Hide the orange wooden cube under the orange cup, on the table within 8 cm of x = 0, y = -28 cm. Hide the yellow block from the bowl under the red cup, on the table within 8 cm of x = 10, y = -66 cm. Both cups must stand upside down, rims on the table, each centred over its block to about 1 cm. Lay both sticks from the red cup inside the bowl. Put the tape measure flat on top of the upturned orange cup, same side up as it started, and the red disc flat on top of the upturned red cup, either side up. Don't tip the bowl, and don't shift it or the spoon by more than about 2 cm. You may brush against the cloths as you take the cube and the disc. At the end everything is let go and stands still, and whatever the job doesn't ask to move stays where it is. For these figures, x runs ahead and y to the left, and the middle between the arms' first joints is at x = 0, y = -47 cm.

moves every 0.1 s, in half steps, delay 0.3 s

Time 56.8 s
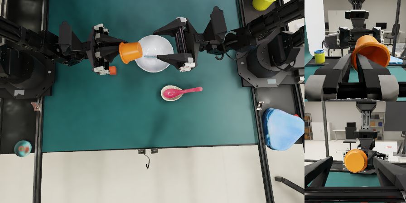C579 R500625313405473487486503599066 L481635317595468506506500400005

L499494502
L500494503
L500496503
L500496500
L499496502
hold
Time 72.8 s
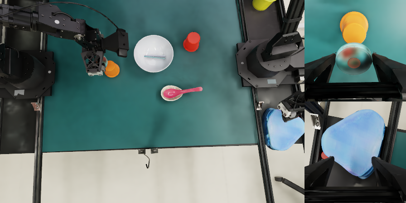C579 R626670267514587452403502475061 L452670317501600499508499400060

R516512515504490501500
R499512504
R496512502506500502500
R496512502505502504500
R494514501505502504500
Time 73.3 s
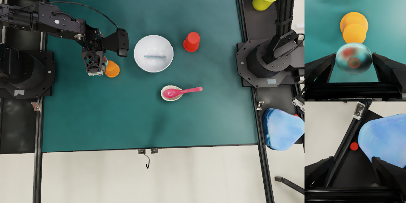C579 R639670275527585455413502452061 L452670317501600499508499400060

R499512502
R500508500
hold
hold
hold
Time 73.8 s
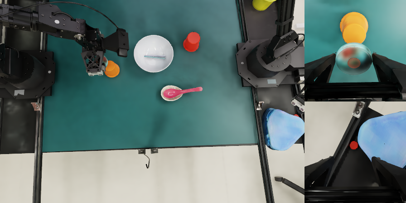C579 R638672276526586456412502452061 L452670317501600499508499400060

hold
R501506498500500500460 L509506502
R502510497500500500460 L519512502
R504518495502500501460 L530522501
R506522492500500500471 L536532503
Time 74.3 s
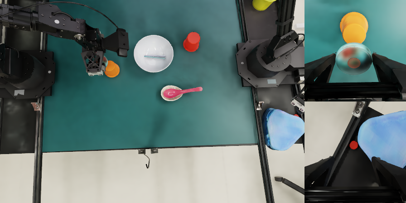C579 R638672275525587457412502452055 L452669317502600499508499400060

R507526491500500500484 L529534502
R509524489 L520532500
R509526489 L510530500
R510526487 L503526500
R510528487 L500518500
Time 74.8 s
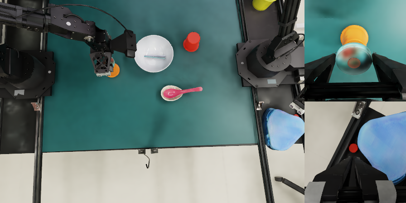C579 R639676273525587457412501452000 L458673318502600499508499400060

R510528487 L497514498
R510528487 L494512498
R510530487 L494512498
R508526486 L494512501
R508520486 L493512499
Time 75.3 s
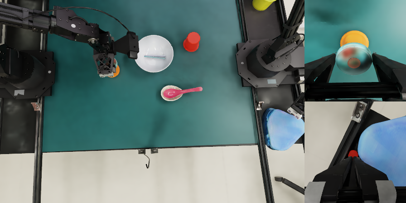C579 R641683270525587457412501452000 L459676318503600499508499400060

R507510491 L496508499
R505500494 L494506498
R503494492 L496504499
R504492495 L497502500
R504492495 L496502499
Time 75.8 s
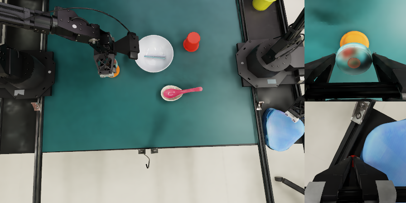C579 R643688269524587458412501452000 L459676318502600499508499400060

R504492495
R504492495
R501496496
R501496496
R502496497
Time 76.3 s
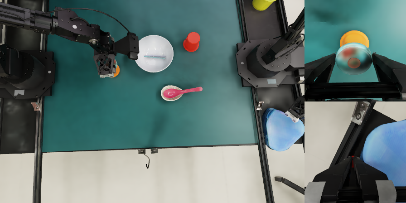C579 R643688268525587458412501452000 L459677318502600499508499400060

hold
hold
hold
hold
hold
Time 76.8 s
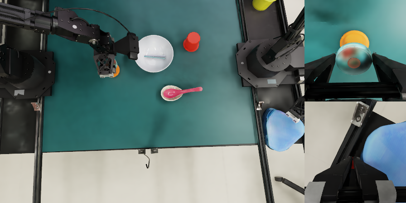C579 R643687268525587457412502452000 L459677318502600499508499400060

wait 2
R500504500
R500508500
R500512500
R499514502
R498514503
R496516505
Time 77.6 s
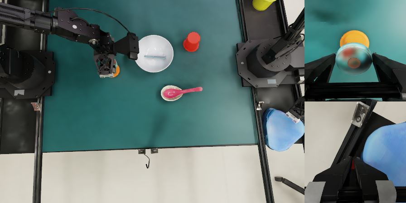C579 R643688268525587457412501452000 L459677318502600499508499400060

R493516509
R492516514
R488516519
R487516520
R483514525
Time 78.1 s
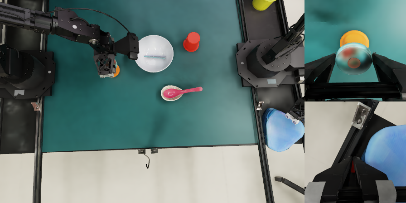C579 R644689267526586456413501451000 L459677318502600499508499400060

R481512528
R477512533506502502500
R474512536506502502500
R473512537506504502500
R473512537506504502500
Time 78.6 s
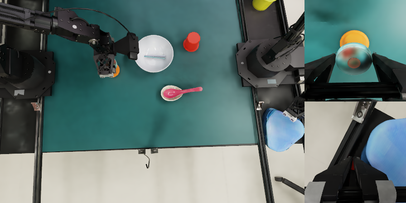C579 R642690269526586455413501451000 L459677318502600499508499400060

R473512537506502502500
R472512536506504502500
R472512536506504502500
R473512535506504502500
R474512536506504502500
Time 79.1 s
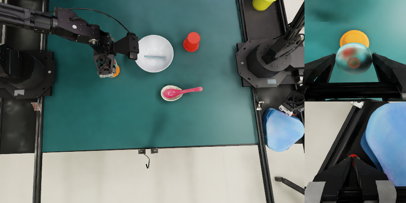C579 R639690274526586455413501451000 L459677318502600499508499400060

R476510534506502502500
R479504527
R485496519
R489494514
R491494511506504499500
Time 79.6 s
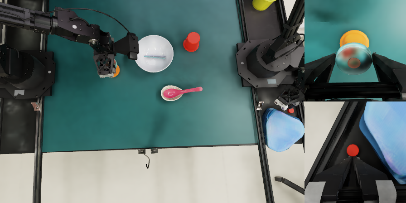C579 R636690279525586456412501452000 L459677318502600499508499400060

R492498507
R493502505
R495504503
R496504502
R496504502
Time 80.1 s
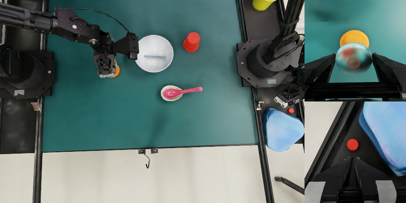C579 R635688281525587457412501452000 L459677318502600499508499400060

R496504502
R496504502
R498504503
hold
hold
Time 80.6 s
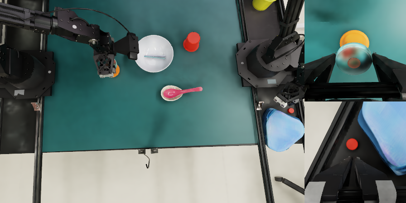C579 R634688281525587457412502453000 L459677318502600499508499400060

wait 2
R504496498504502501529
R507490495507506501529
R513486487512508504520
R518484481515510507500
R517492478515512510500
R516498477514512511500
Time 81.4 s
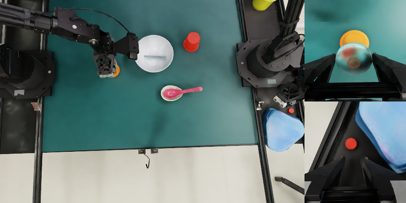C579 R634687281523589460410504457026 L459677318502600499508499400060

R513508480510508510500
R512514484505504507500
R509516492
R508516493
R508514496
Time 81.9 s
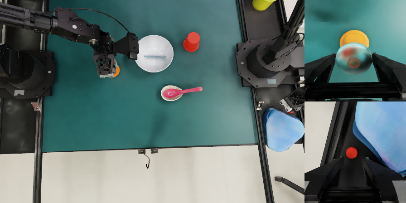C579 R636688277513594469405502468027 L459677318502600499508499400060

R506516499
R503510502
R502504504
R501502506
R499500507
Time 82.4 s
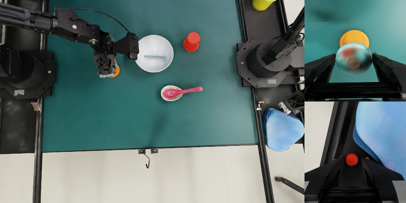C579 R637692276512594469405502469027 L459677318502600499508499400060

R501500506
R499500507
R501500506
hold
hold
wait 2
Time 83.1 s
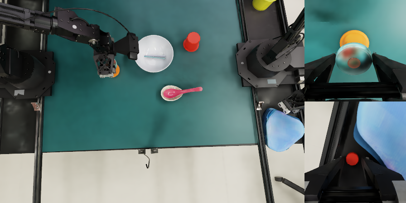C579 R637692276512594469405502468027 L459677318502600499508499400060

hold
R500500500500500500478 L502500501500500500514
R500500500500502500478 L502500501500500500509
R499500502502502501488 L500500500500500500507
R500500500500500500488
R500500500500500500488
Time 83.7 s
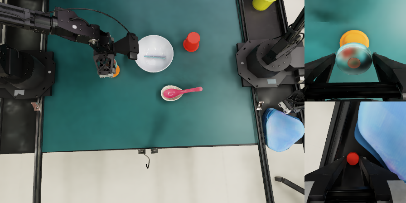C579 R637692276512594469405502468019 L459677318501600499508499400063

hold
L504498501
R498482503 L499482502
R497466508 L493468499
R491448508500504500490 L480438500
R489436504500508500490 L468412498
R469432491501520498490 L460406499
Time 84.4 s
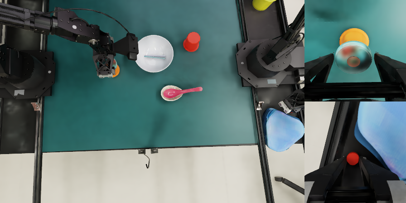C579 R637691277512594469405501468019 L458676318500600499508499400067

R449434481503530500490 L456410498
R414446471503550500490 L470444499
R389458467502564501490 L487472500
R369468473503574500490 L496492502
R358474483503578500490 L500496503
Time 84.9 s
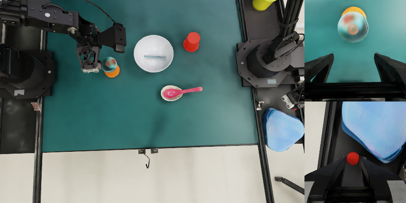C579 R630678277508595469402501480019 L450661317501600499507499400067

R354476502503582500490 L500496503
R354476515503580500490 L500496503
R358476536503580500490 L500496503
R360476553503580500490
R366476571500580500490
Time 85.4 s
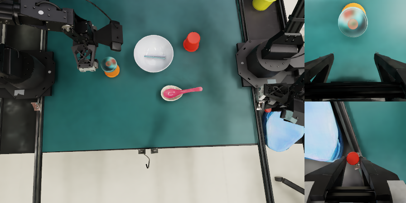C579 R600673275490596473407501536019 L449659317501600499507499400067

R373478584500580500490
R384478600499580502490
R392478609499578502490
R407482623499576502490
R415486632499576502490
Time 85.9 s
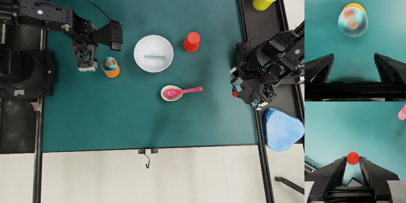C579 R571670291477596485445500583019 L449659317501600499507499400067

R424490639498572503490
R431492644498566506490
R439498640499558507490
R445500632500552510490
R453502613500540510490
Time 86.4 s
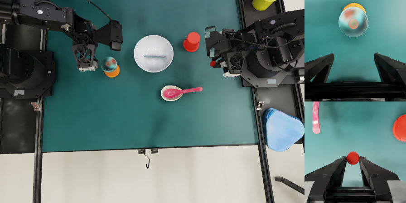C579 R553668319472596500499500600019 L449659317501600499507499400067

R458504596500532510490
R470500558499518507490
R481494528501508506490
R487492510
R489492507
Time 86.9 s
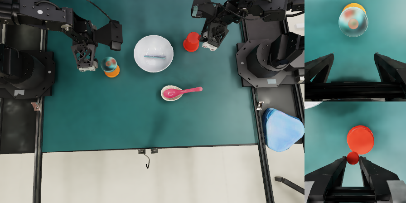C579 R544670344469595509531501595019 L449659317501600499507499400067

R488490506
R488490506
R492492504
R498498503
hold
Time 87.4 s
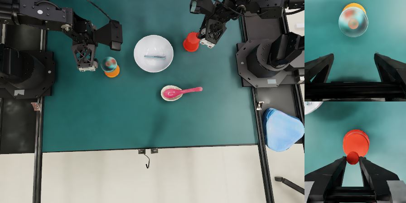C579 R543670345468594510532501595019 L449659317501600499507499400067

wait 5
R495506503
R489514507500502500490
R487522510
R487526510
R491526508
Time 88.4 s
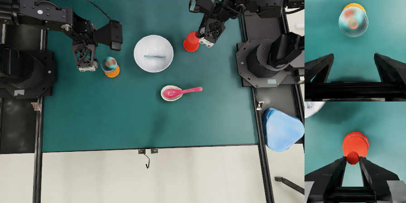C579 R542670346468594510533501595019 L449659317501600499507499400067

R493524505
R499522502
R504520498
R507514498
R511512496
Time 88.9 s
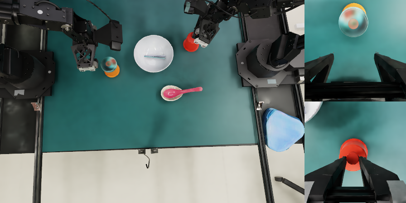C579 R539674348467594510533501594019 L449658317501600499507499400067

R511510496
R511508496
R511508496
R511508496
R510508497
R507504498
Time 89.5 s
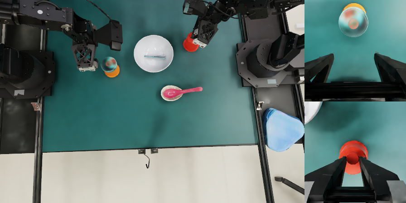C579 R538675348467594511533501594019 L449658317501600499507499400067

hold
hold
hold
hold
R500498500500502500517
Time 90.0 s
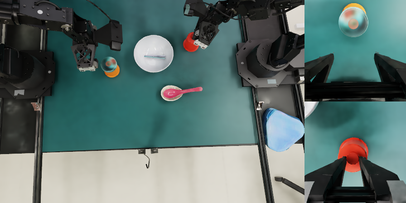C579 R540677348468594510533501594019 L449658317501600499507499400067

R498498499500502500517
R500500500500502500513
hold
hold
hold
hold
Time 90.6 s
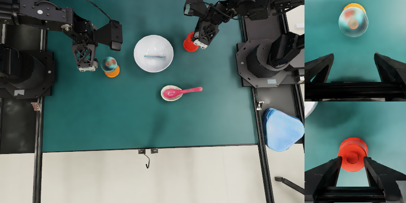C579 R540677348468594510534501594035 L449658317501600499507499400067

R502484497
R508468496
R523442490
R533420487
R535412487
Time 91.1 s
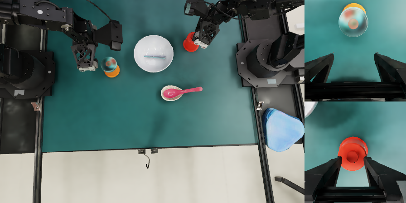C579 R540675348468594510535501594035 L449658317501600499507499400067

R538414487
R525446491
R507472498
R498490503
R495494503
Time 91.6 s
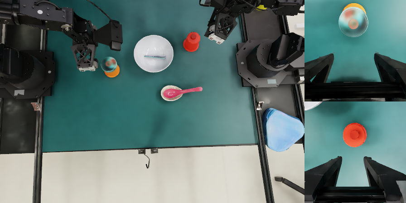C579 R549660344468594510534501594035 L449658317501600499507499400067

R492494504
R492494504
R495496503
hold
hold
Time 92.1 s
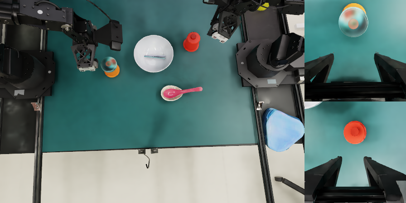C579 R549658344468594510534501594035 L449658317501600499507499400067

hold
hold
hold
hold
hold
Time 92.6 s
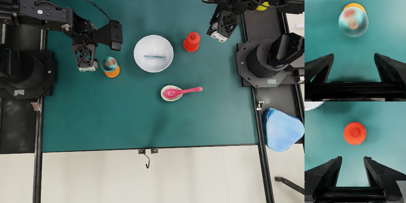C579 R549658344468594510534501594035 L449658317501600499507499400067

hold
hold
hold
hold
hold
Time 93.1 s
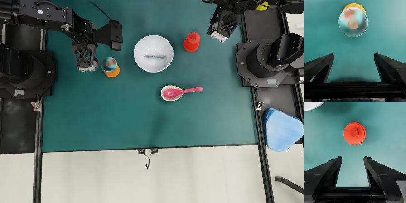C579 R549658345468594510534501594035 L449658317501600499507499400067

hold
hold
hold
hold
hold
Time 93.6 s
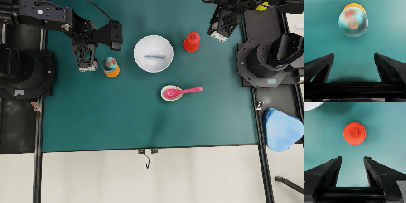C579 R549658345468594510534501594035 L449658317501600499507499400067

done
